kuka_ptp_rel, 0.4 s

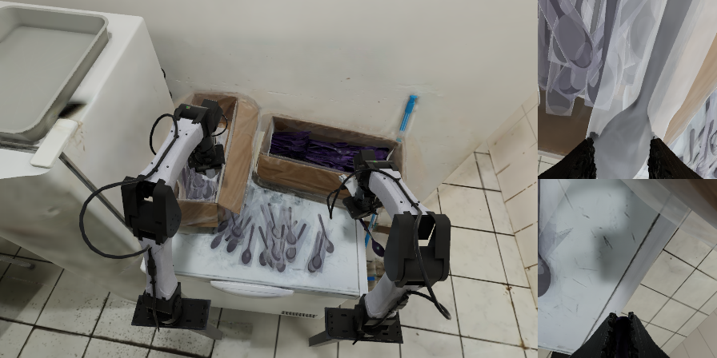R joints 3 101 71 -62 7 -21, 308 -271 127, -2 -11 -99, 40 -91 10, 10. L joints -11 117 112 -84 0 -25, 388 199 207, 2 0 -100, 24 -97 0, 31. Camera -97 2 984, 52 2 -86, 6 -100 1

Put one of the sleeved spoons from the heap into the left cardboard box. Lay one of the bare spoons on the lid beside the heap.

R: PTP_REL {A1 -1.38, A2 -1.96, A3 -7.76, A4 4.23, A5 -1.73, A6 8.97}
R: GRIP(0.0)
L: PTP_REL {A1 5.93, A2 4.95, A3 5.12, A4 -0.49, A5 -0.09, A6 6.65}
L: GRIP(0.0)
